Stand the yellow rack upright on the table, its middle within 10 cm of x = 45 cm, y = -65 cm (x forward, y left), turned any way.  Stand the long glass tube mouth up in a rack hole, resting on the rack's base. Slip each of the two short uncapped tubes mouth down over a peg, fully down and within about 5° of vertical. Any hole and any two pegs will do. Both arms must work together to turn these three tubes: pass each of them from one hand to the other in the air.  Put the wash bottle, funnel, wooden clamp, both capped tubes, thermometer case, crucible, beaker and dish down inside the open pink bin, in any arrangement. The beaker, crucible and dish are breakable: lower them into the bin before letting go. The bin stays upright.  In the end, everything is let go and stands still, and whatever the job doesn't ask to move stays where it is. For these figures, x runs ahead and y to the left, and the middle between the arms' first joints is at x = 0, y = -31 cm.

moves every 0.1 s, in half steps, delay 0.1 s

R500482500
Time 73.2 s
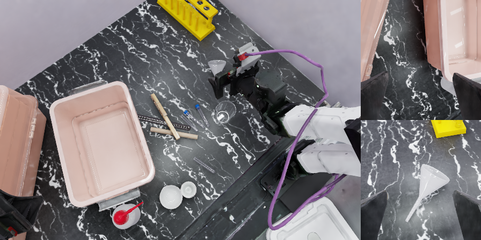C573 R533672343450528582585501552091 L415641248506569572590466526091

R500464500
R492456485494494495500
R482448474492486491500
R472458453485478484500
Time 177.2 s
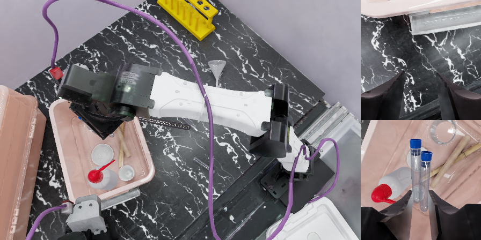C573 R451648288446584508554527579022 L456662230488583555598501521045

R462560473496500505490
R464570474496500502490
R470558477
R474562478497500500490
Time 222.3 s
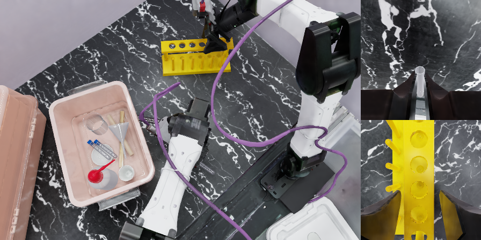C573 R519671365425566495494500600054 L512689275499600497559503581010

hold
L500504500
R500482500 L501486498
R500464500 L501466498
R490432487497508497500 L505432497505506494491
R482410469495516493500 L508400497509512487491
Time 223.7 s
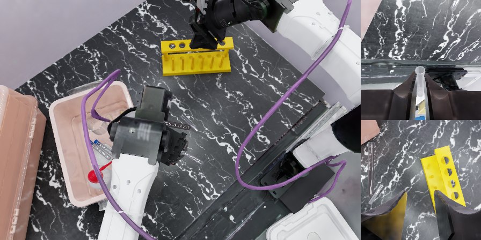C573 R507634343424563518523500597039 L500656277517597515548479585010

R489476467497534510500 L471484507493476484491
R487470463498534514500 L468478507494474482491
R485466447499534517500 L462472510494470479491
R484468460503528515500 L470474511496476483491
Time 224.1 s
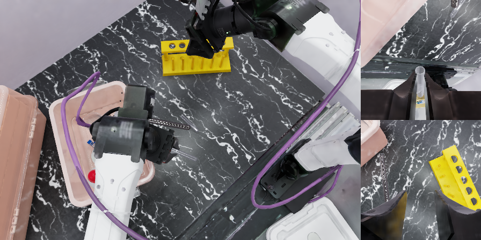C573 R505629335425560526536504593039 L495654278521597514536479591010

R486464461504528520500 L480472512495478478491
R488470461505532522500 L490468515496482473491
R485474447503534524500 L491466516496480468491
R487464439504534529500 L492468519496480462491
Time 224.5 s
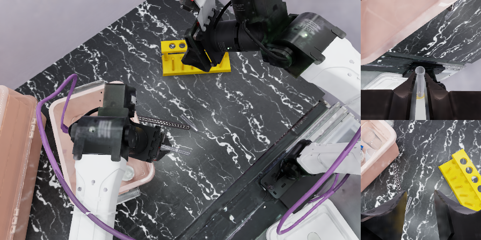C573 R503622325422553534543506590039 L491651279528595515525478594010

R488456443506536536500 L497474521494482458491
R495464456505536534500 L505478522494484461491
R499470457503536537500 L508478528494484458491
R504472456503536539500 L510482532492482454491
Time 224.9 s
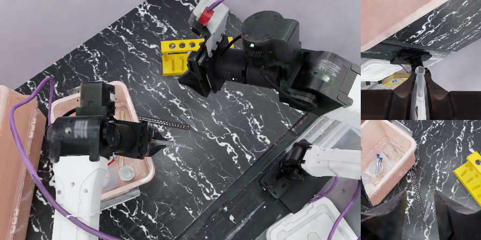C573 R502615311419541541549511586039 L489645280540590518513475596010

R506480465501532535500 L508492531491484458491
R514480462500532540500 L503496537488480458491
R520480464502534544500 L501498543488476458491
R520492467500532540500 L499500544490478462491
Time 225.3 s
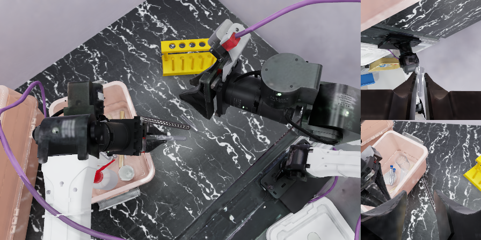C573 R504612298416526549554520582039 L490641282554582519500477597010

R527504465497532540500 L501498545490478462491
R532512472493536542500 L502500544490478462491
R533524470493534539500 L505502541489480464491
R524538478487532534500 L509504536490484465491
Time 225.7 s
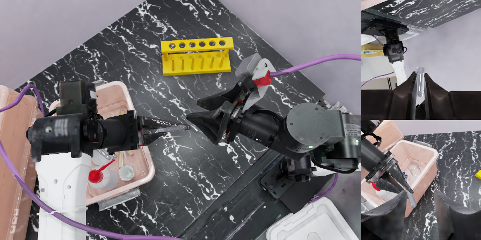C573 R507613288416514552554528580039 L491638286562575523489480597010

R514540496484534531500 L509508529490490468491
R506546505482532527500 L510510525492494472491
R502548504483526523500 L510510522492496475491
R502534504486522520500 L506514521494496479491
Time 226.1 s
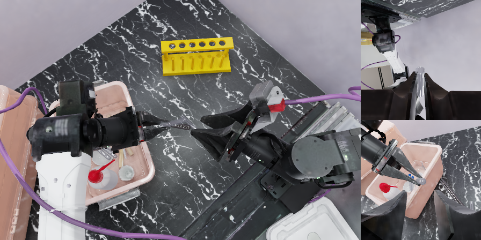C573 R509619284419507558556539573039 L492636287568569524483483597010

R495524512489518517500 L503520518493498484491
R489520517491514513500 L501522517493498486491
R484526518494512508500 L500520516495498488491
R483532517495510503500 L499522517495498488491
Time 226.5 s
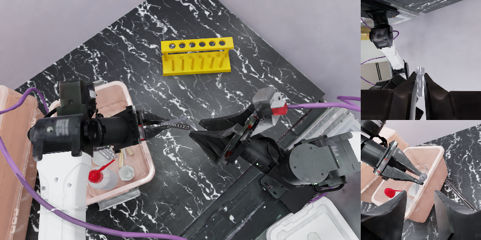C573 R509620283421503561555547569039 L493635288570567525481484597010

R483532517496508502500 L499522517495498490491
R481532516496506502500 L497520516495498490491
R483534514497506500500 L497518510495500493491
R487532510 L496506505
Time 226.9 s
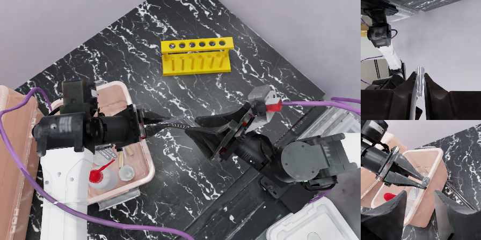C573 R507621286423503564556550566039 L493638289572565524480487597010

R492530506
R495528506 L501494498
R496528507 L501494498
R496530507 L501494498
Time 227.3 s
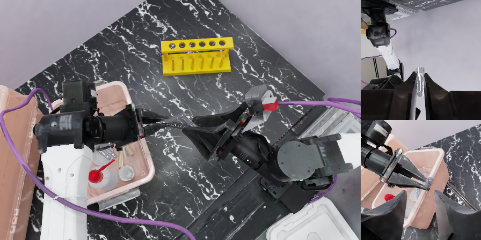C573 R506621286423502564556551566039 L493639290574564523479489597010

R498530509 L501494498
R499528507 L501494498
R499514504 L501494498
hold
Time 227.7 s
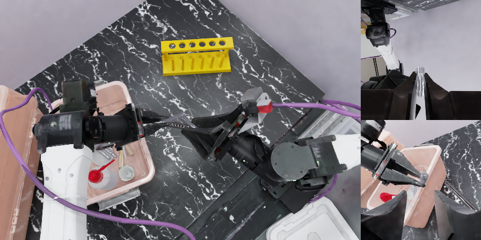C573 R505625286423504564557549565039 L493638290574564523479488597010

hold
hold
hold
hold
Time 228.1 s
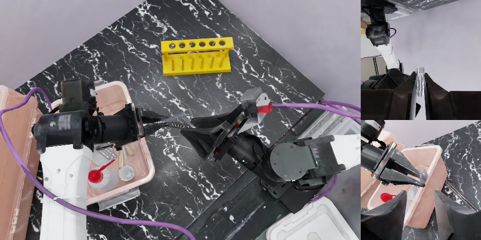C573 R505625286423504564557550565039 L493638290574564523480488597010

hold
hold
hold
hold
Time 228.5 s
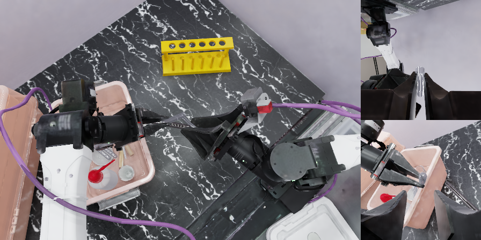C573 R505625286424504565557550565039 L493638290574564523480488597010

hold
R489506509
R477510517
R470512519
R475506508
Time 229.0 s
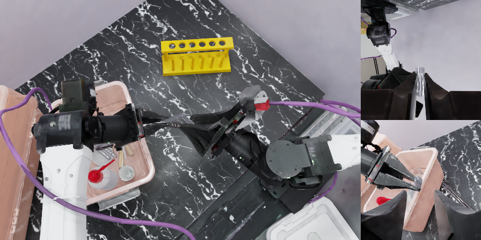C573 R504626289426504567560549563039 L493638290574564523480488597010

R477498502499492504500
R479492500499492504500
R478494505499492504500
R478494505500492503500
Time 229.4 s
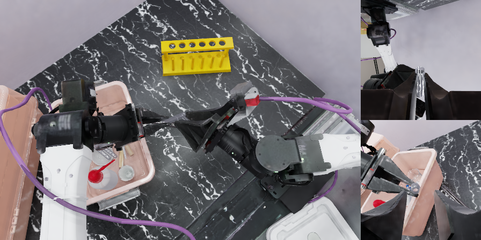C573 R501628291426505567560549563039 L493638290574564523480488597010

R476488503499492504500
R476484503500494506500
R479482500500494506500
R483476499499494507500
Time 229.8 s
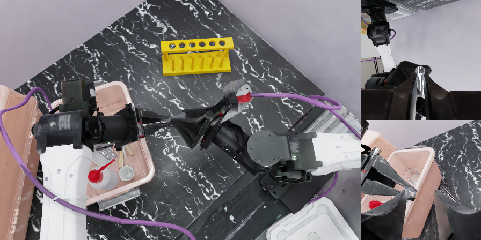C573 R499630293426507567561548563039 L493638290574564523480488597010

R488472495501494508500
R488470495501494508500
R490470494501494508500
R491472495501494508500
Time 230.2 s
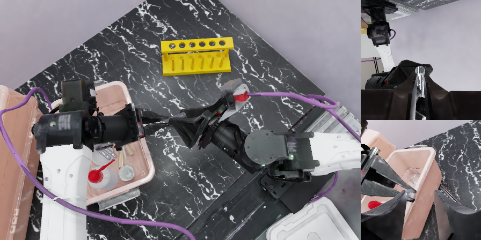C573 R499630293425507566560548563039 L493638290574564523480488597010

R493474496499496507500
R494476498500498506500
R496480499
R498490499
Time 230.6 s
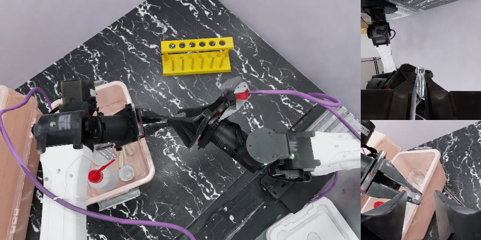C573 R498628293424505565558550564039 L493638290574564523480488597010

hold
hold
R500504500
R500504500
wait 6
R500502500500500500462
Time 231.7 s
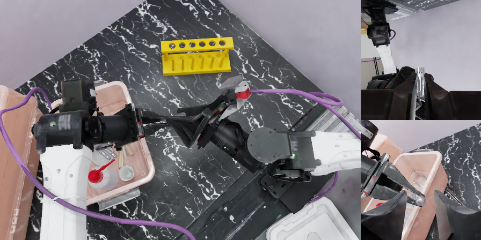C573 R497627293424504565557550565039 L493638290573564523480488597010

R500502500500500500462
R500502500500500500476
R501502498500500500491
R501502498500500500491
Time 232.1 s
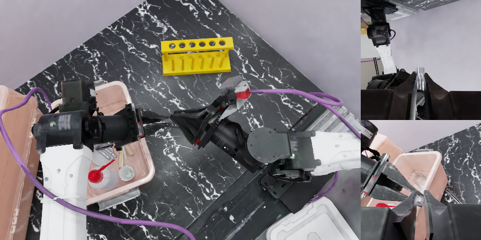C573 R497627293424504565558550564011 L493638290573564523480488597010

R500502500500500500491
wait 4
L500502500500498500529
L500500500500498500529
L500502500500498500525
hold
hold
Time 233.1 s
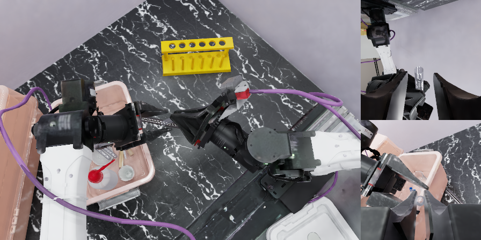C573 R497627293424504565558550564011 L493638290573564524480487597038

hold
L500494497
L481476492
L463458484
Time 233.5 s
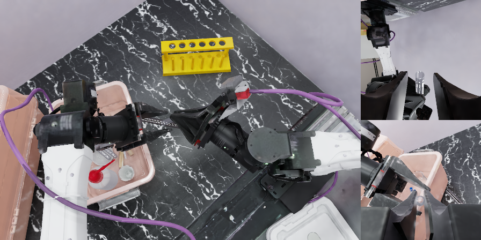C573 R497627293424504565557550564011 L493639290573564523479488597038

L448454487509502511500
L434458494516502519500
L439488503519504530500
L449514514520506538500
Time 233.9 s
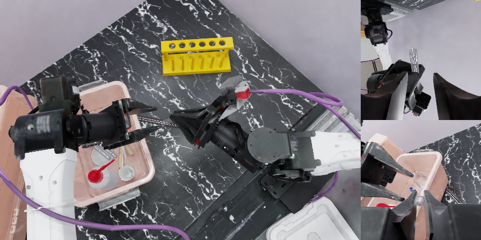C573 R497627293424504565557550564011 L486631290570566529479480596038

R512508523498500493491 L455530522522508545500
R520512544498500487491 L453532531524508549500
R531522568497500479491 L456534536522508548484
R534526574497498476491 L461536540524508546484
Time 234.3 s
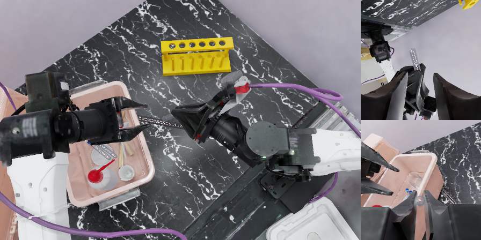C573 R500628300426507567562548562011 L480631293555575537486465593034

R529528562495492475491 L468538538520508541488
R527530555498488475491 L472538539519510540500
R528528550500484476491 L482538540519510540500
R530524554501484477491 L488538542520512538500
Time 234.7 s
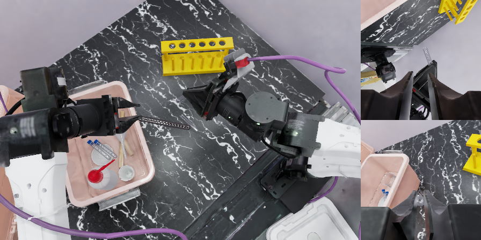C573 R505635311429517569568542560011 L475633296543580542493457590023

R518514531503484484491 L493532536517510530500
R518516528503484484491 L493536536515510531500
R520522535503484481491 L494538537515512531500
R531530553504488477491 L497538540517512536500
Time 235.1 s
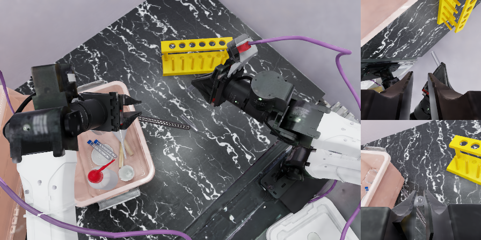C573 R511639320429523566570535563011 L474637300533582546504450586023

R526524543503490481491 L500532534514512530500
R519516540501490480491 L500536537514512530500
R516510546501492480491 L500534540515512534500
R524510565502496476491 L502542544516512537500
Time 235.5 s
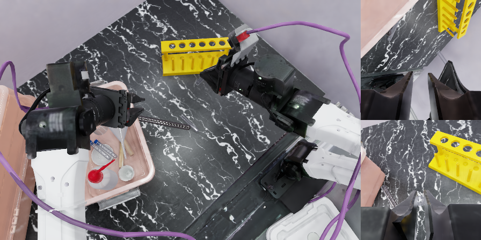C573 R516645328432531566573528562011 L476638303526583550512446583023

R517496554504498483491 L503538537512510532500
R513488556503500481491 L503538539512510532500
R512484560504502480491 L502538544513510534500
R517486578504506474491 L504542548514512539500
